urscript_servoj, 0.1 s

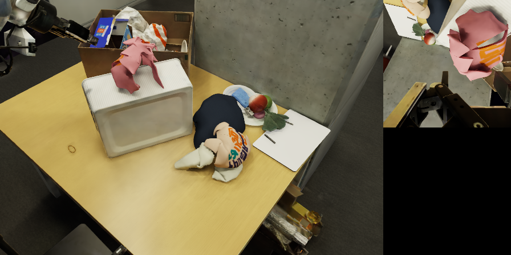R joints 67 17 -21 -84 -38 119 53, 584 461 516, 69 -16 -71, -4 97 -25, 62. Camera 223 -261 950, 51 47 -72, 68 -73 0
servoj([1.1626, 0.2999, -0.3640, -1.4630, -0.6618, 2.0769, 0.9251])
rq_move(76)

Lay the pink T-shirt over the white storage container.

servoj([1.1582, 0.3015, -0.3619, -1.4631, -0.6612, 2.0783, 0.9242])
rq_move(77)
